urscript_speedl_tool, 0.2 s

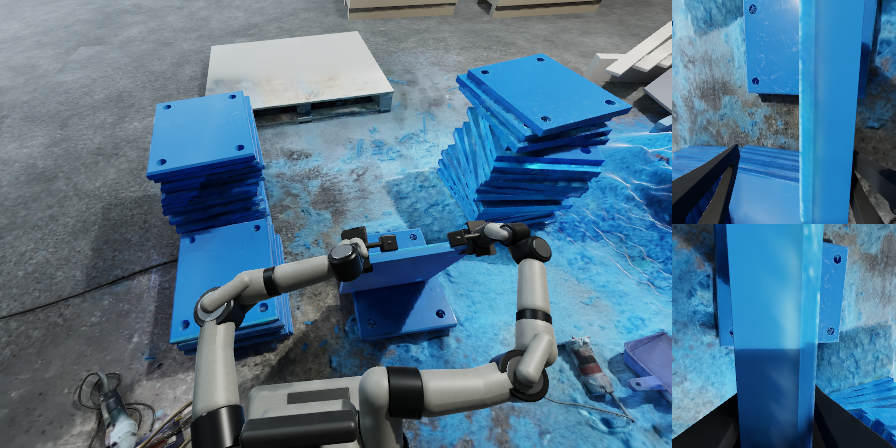R 365 792 529, -31 92 24, -16 -30 94, 30. L 56 758 491, 22 88 43, 13 41 -90, 79. Camera 1318, -2 78 62, 100 2 0

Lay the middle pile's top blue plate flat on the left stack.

speedl(in_tool([0.001, 0.001, -0.001, -0.01, 0.01, -0.01]), a=5) # right
rq_move(255) # right
speedl(in_tool([0.003, -0.001, -0.001, 0.02, -0.01, -0.01]), a=5) # left
rq_move(12) # left
